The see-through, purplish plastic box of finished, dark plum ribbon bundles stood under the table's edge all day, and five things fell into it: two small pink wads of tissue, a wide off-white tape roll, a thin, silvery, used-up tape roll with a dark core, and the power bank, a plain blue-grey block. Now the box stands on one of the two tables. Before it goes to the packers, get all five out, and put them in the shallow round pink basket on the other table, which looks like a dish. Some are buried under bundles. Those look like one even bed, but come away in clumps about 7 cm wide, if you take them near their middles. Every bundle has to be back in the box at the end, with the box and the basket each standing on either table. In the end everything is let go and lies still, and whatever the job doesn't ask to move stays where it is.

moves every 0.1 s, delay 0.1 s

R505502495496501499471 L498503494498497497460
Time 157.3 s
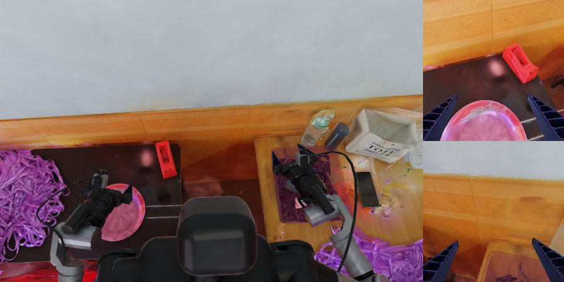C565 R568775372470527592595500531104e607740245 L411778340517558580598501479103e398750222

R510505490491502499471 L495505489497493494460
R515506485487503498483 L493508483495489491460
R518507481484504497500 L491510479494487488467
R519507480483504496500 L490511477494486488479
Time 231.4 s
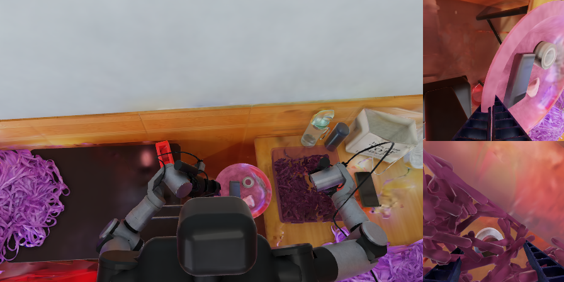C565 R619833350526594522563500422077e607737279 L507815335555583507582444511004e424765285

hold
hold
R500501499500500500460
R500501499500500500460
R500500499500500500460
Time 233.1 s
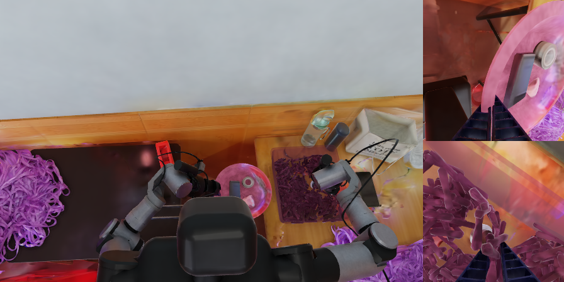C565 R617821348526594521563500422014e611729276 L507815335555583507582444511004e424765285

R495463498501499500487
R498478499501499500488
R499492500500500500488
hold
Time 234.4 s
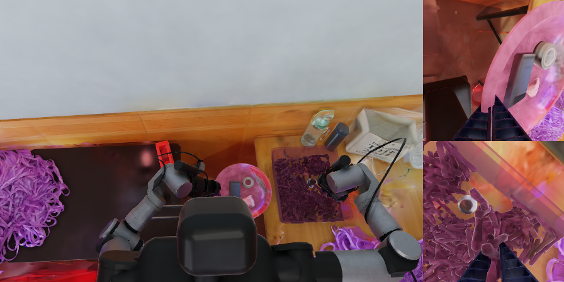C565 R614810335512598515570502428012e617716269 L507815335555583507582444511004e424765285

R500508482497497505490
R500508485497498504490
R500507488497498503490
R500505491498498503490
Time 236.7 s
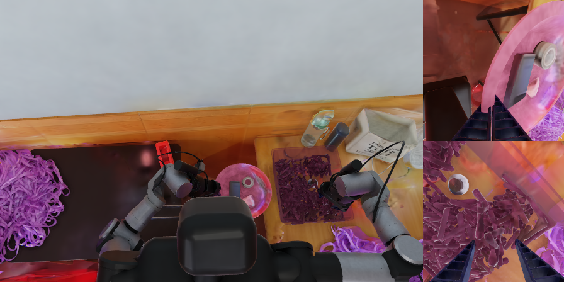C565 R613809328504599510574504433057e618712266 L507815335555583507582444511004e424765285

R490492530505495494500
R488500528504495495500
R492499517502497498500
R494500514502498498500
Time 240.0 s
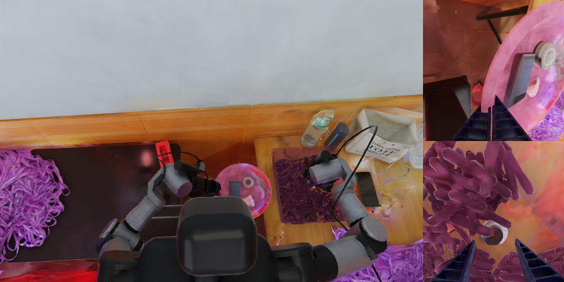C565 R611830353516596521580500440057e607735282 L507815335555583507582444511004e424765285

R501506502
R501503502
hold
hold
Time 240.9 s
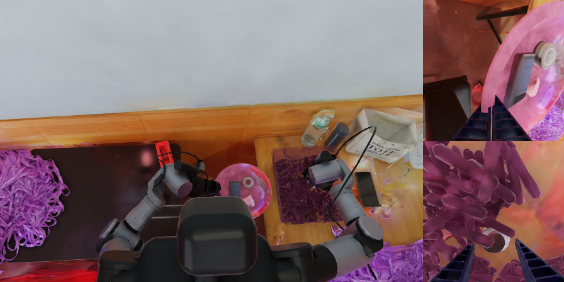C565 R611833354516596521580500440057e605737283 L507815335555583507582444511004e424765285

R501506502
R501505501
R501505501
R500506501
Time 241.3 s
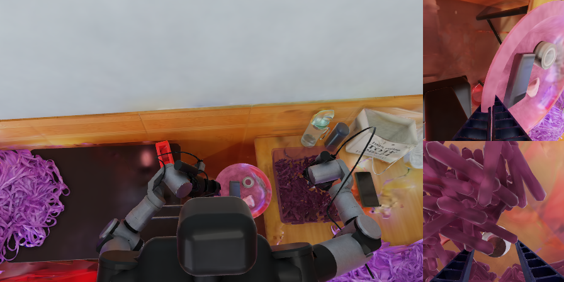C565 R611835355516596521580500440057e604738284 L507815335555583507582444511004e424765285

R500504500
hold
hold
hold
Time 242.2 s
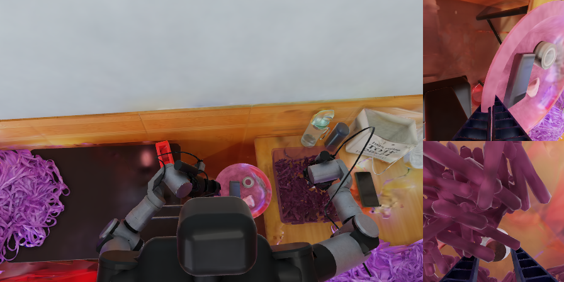C565 R612836355516596521580500440041e603739285 L507815335555583507582444511004e424765285

R500500500500500500460
R500500500500500500460
R499495500
R499489499
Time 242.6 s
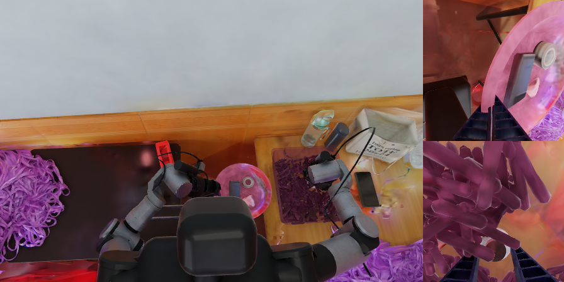C565 R611836355516597521580500439041e604738284 L507815335555583507582444511004e424765285

R499480498
R498473498
R497467498
R497465498
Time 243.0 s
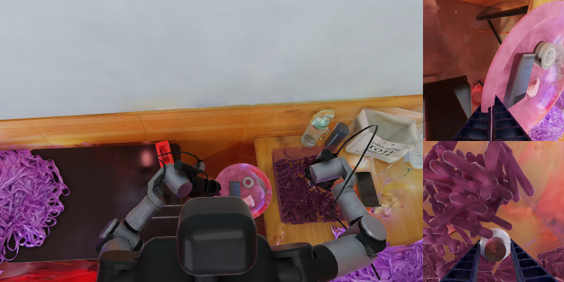C565 R611828353516597520579500439041e607734282 L507815335555583507582444511004e424765285

R497464498
R496464497
R497464497
R497464497
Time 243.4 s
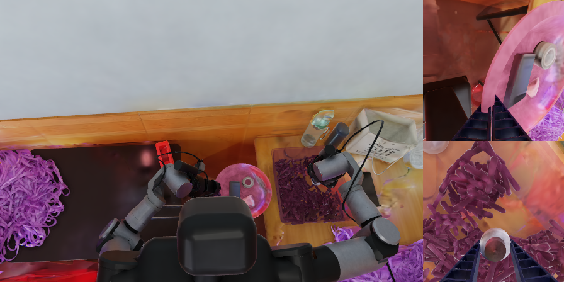C565 R609814352516597520579500439041e612726280 L507815335555583507582444511004e424765285

R498478499
R500493501
hold
hold
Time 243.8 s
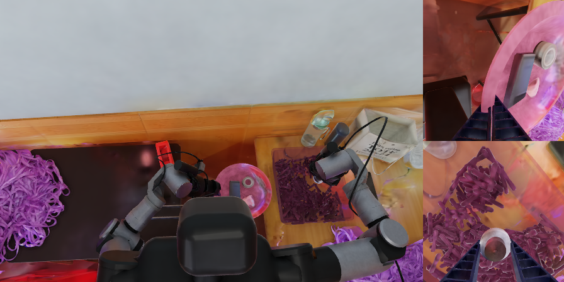C565 R609807351516597521580500440041e614721279 L507815335555583507582444511004e424765285

hold
R496490499
R492480497500498501490
R480478496500494502490
R471484494500492503490
R472490494500493503490
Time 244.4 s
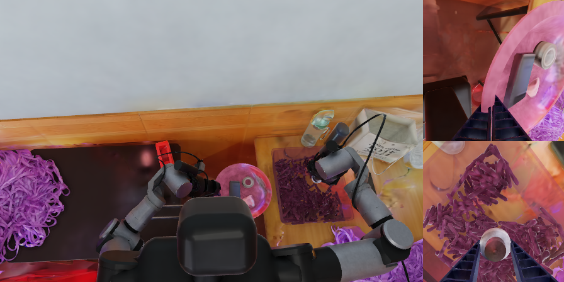C565 R603801349513597521582501443041e614718278 L507815335555583507582444511004e424765285

R472494495500493502490
R467497494500492503490
R464499494500492504490
R465500493499492503490
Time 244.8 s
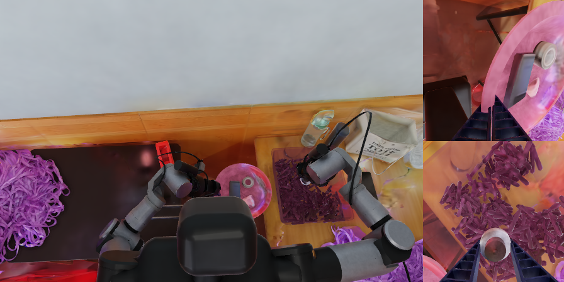C565 R591798347506597522588505452041e615717278 L507815335555583507582444511004e424765285

R463500493499492503490
R465499494500492503490
R465499494500492503490
R464499493500491504490
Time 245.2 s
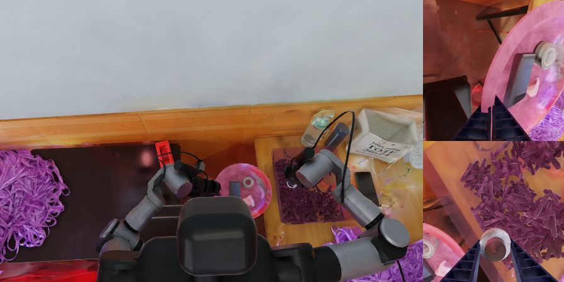C565 R577799344500598521592509462041e613720280 L507815335555583507582444511004e424765285

R465499494500491504490
R465500493499492503490
R463500493499492503490
R465499494500492503490
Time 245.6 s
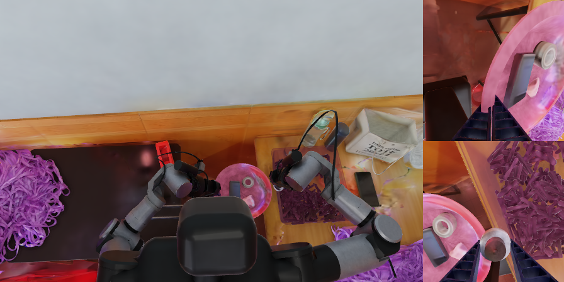C565 R562799341492598519595513472041e611725283 L507815335555583507582444511004e424765285

R466503494500492503490
R467506494500492503490
R472507495500493503490
R481511498500495502490
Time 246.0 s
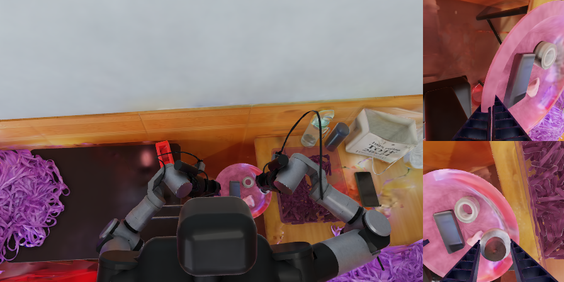C565 R549800338486597518597517483041e607730286 L507815335555583507582444511004e424765285

R488514500500497501490
R493515500
R494512501500499500490
R495509500
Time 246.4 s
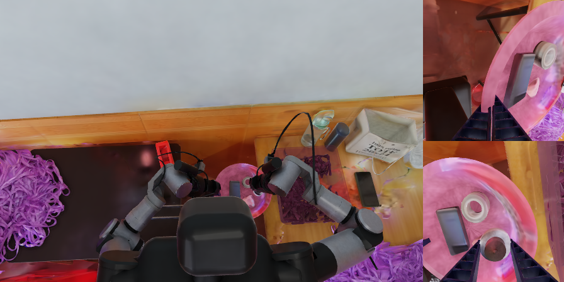C565 R544806338484597517597519486041e605734288 L507815335555583507582444511004e424765285

R496507500500499501490
R497507501
R498508500
R498508500500499500490
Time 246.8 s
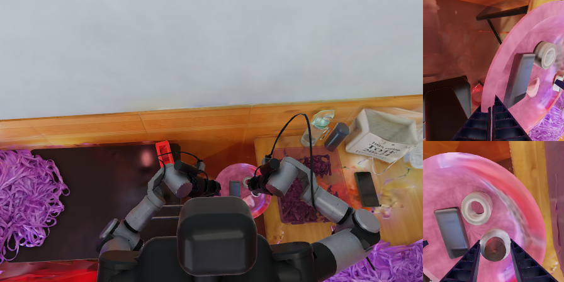C565 R542809338483597517597520487041e604736288 L507815335555583507582444511004e424765285

R498506500
R499504500500500500514
R499501501500500500509
R500501501500500500507
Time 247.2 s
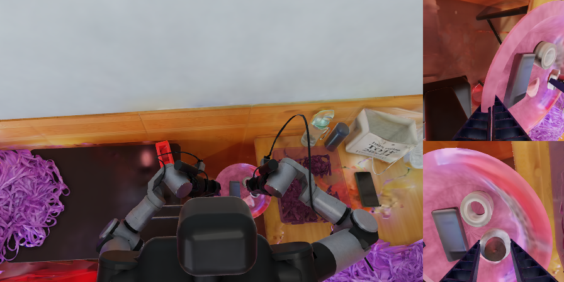C565 R542810338482597517597520488045e603737288 L507815335555583507582444511004e424765285

hold
hold
hold
hold
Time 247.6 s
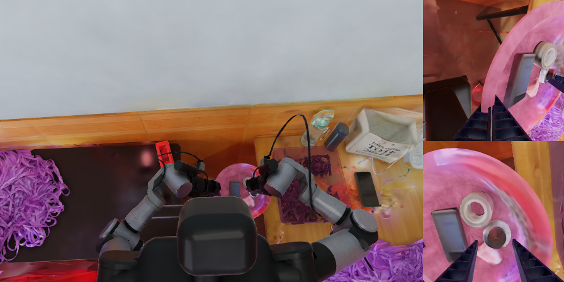C565 R542811338482597517597520488049e603737288 L507815335555583507582444511004e424765285

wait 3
R504489500500501499500
R507479501500502499500
R515468506501505498532
R522463508501507497532
R528475514502508496520
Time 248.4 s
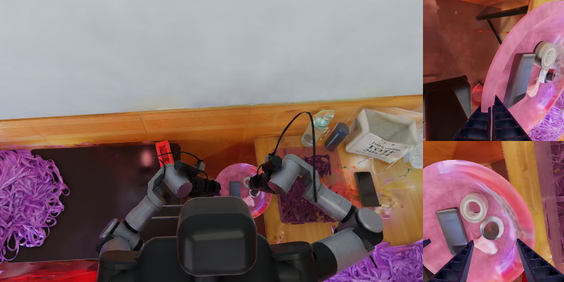C565 R546802338486598517597517483069e605733288 L507815335555583507582444511004e424765285

R531491518502509496500
R533499517500510496500
R533499518500510496500
R533498518501510496500
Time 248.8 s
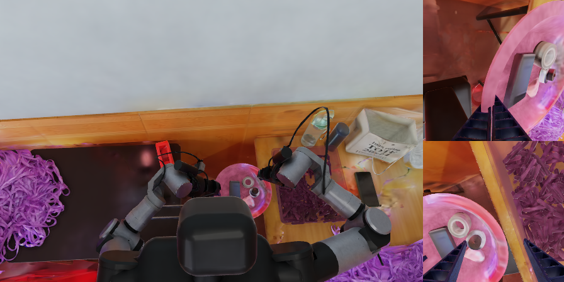C565 R558798345493598519595512471080e607728288 L507815335555583507582444511004e424765285

R533498518501509496500
R533499518501509496500
R534499519501510496500
R533498518501510496500
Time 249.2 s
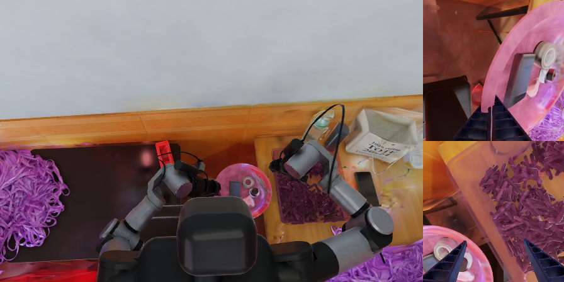C565 R571798352501598521591507459080e608726289 L507815335555583507582444511004e424765285

R533499518501510496500
R533500518501509496500
R531501517500509496500
R525510513500507497500
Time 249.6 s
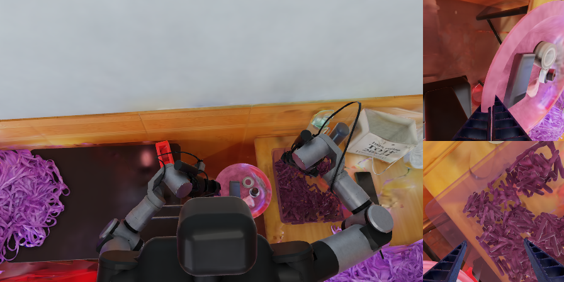C565 R584798360509597521585503448080e607725290 L507815335555583507582444511004e424765285

R519516510500506498500
R514517507500505498500
R509510505
R505509503
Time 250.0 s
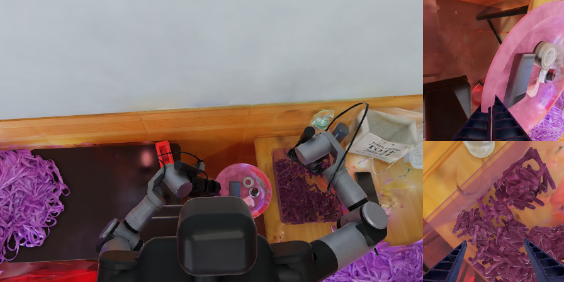C565 R591803364514597521581501441080e605727292 L507815335555583507582444511004e424765285

R504510503
R503511502500501500500
R503509501
R503507501500501499500
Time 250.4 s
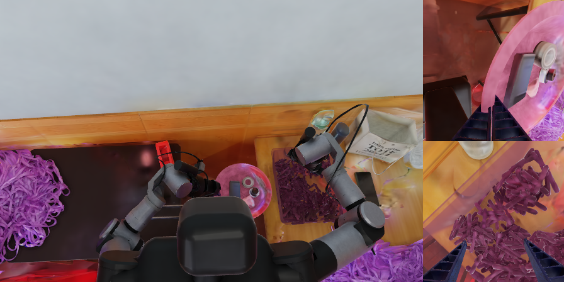C565 R593807365515597521581501441080e604729293 L507815335555583507582444511004e424765285

R503507500
R502507501
R502507501500501500500
R502504500
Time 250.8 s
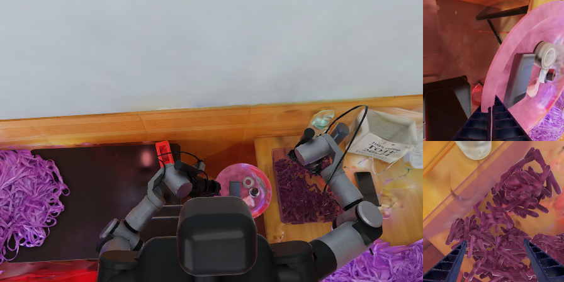C565 R594810366516597521580500440080e603730293 L507815335555583507582444511004e424765285

R501501500
hold
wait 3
R501510502
R502519504499501500500
